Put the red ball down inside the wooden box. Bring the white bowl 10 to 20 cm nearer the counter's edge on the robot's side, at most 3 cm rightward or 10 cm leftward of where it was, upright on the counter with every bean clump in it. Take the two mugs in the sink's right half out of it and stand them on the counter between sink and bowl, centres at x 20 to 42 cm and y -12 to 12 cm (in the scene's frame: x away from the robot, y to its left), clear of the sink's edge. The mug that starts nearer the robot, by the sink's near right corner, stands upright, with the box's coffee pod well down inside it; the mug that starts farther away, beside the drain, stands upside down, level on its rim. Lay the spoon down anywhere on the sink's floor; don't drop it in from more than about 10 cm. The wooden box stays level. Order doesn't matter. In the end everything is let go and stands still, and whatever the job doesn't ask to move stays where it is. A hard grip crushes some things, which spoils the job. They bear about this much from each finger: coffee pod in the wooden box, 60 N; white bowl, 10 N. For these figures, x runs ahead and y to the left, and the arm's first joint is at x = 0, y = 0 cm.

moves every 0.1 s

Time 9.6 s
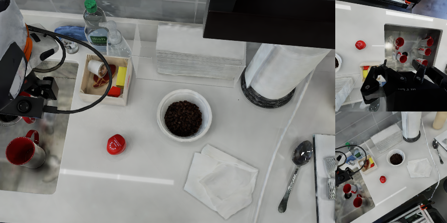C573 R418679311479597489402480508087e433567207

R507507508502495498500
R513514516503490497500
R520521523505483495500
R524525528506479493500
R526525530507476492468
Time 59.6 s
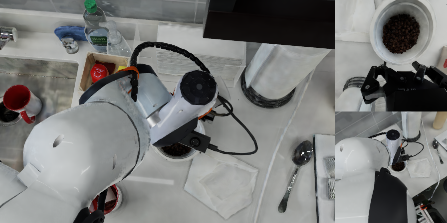C573 R514726317500599514408495539087e458583244

R481494462491501500500
R484495467492501500500
R489495476494501499500
R491495479495501499500
R492495482495501499500
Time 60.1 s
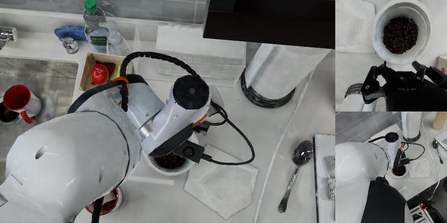C573 R510726308499600506408497539087e455580241

R492495483495501499500
R493495483496501499500
R493495484496501499500
R493495484496501499500
R494495484496501499500
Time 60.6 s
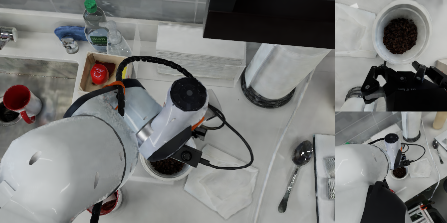C573 R508726304499600503408498539087e454579239

R495495487496501499500
R496496490497501498500
R497496493498501498500
R498496494
R499495495
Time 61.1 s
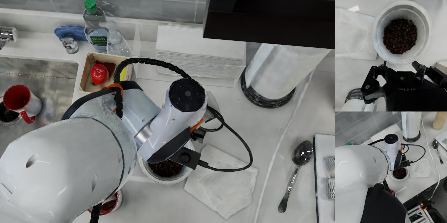C573 R507726302499600501408498539087e454579239

R499495495
R499496496
R499497498
R500498499
hold
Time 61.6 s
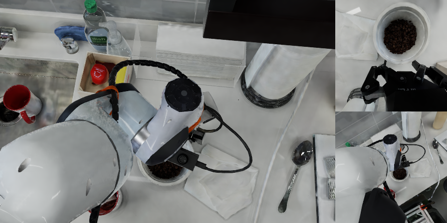C573 R507725301500600500408500540087e453578237

hold
hold
hold
R503488505
R504476509
R511464510
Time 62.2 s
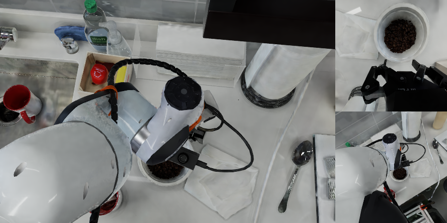C573 R507722301501600500408501540087e452577236

R517456510
R526458504
R533462499
R539470493
R543477490
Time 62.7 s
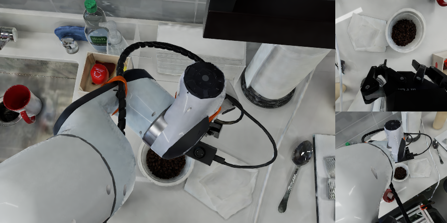C573 R517707302501600501409501542087e451574229

R545482488499498501460
R546485487499498501460
R547487487499498501460
R548489488499498501460
R549492488499497501464
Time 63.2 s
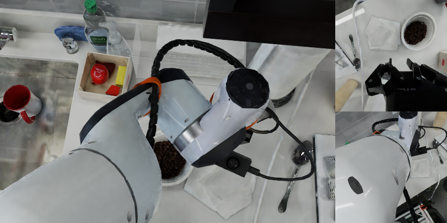C573 R531701296501600501409501542056e454574227

R549495489499497501474
R550498489499497502483
R550499489500498502492
R550499490500498502500
R550500491501498502500
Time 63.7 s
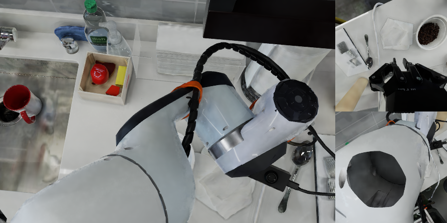C573 R549696287502600499409502542030e459576229

R549501492501498502500
R550502492501498503500
R550505492501498503500
R551507492501498503500
R552511493501497502500
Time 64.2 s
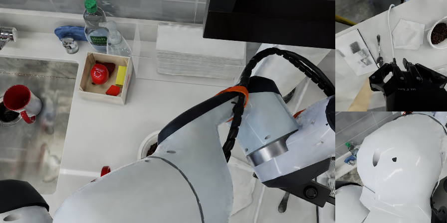C573 R564694281502600499410502542030e465579231

R551515493501497502500
R550522494501497502500
R549528494502498502500
R545536496502498503500
R541542498502497503500
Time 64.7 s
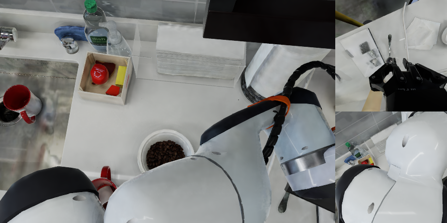C573 R581699273502600498410503543030e476587235

R533546502502497503500
R526546507502497502500
R520543510503497502500
R516532512504497501500
R514528512504498501500
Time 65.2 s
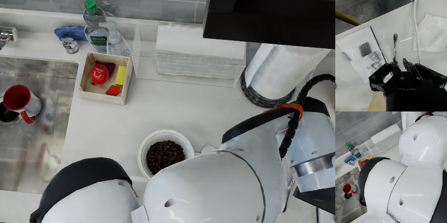C573 R587710271500600496409502542030e483596239

R512525512505498500500
R510525512505498500500
R509524512505498500500
R508524511504498500500
R508523511504498500500
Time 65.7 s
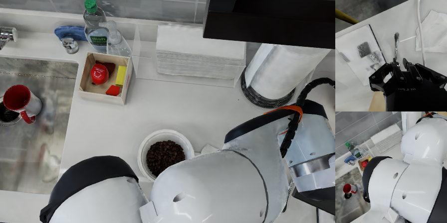C573 R588714271500600496409502542030e485598240

R508523511504497500500
R509523511505498501500
R508520511505498501500
R508517510505498500500
R508515510504498500500
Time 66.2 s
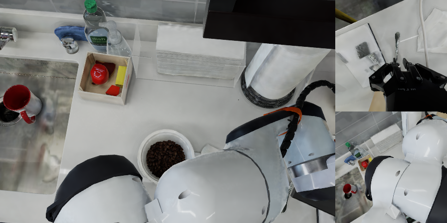C573 R589717271500600496409502542030e486600240

R507513511504498500500
R507513511504498500500
R506513511504498500500
R506512509504498500500
R505509505503499500500
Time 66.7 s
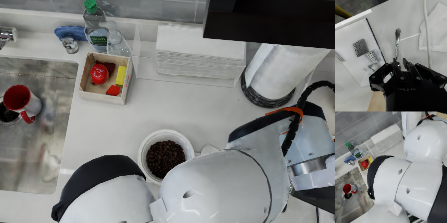C573 R590720273500600499409501541030e487601240

R503505503
R502500501
R500498501
R499497501
R498498500
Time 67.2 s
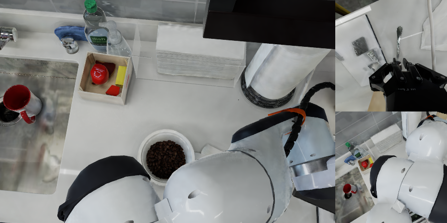C573 R591721274501600500409500541030e489603240

R497499499
R497499499
R497499499
R497499499
R497499499
R497499499
R497499499
R497499499
R497499499
R497499499
R497498500
R498498500
R499498500
hold
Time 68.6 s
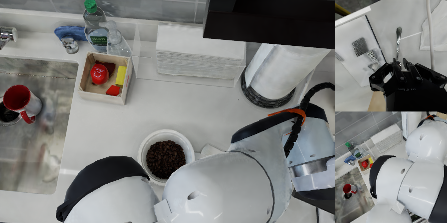C573 R591721274500600501409500541030e488602240

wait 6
R500510498
R500519497
R500521498
R503524499
R506524501
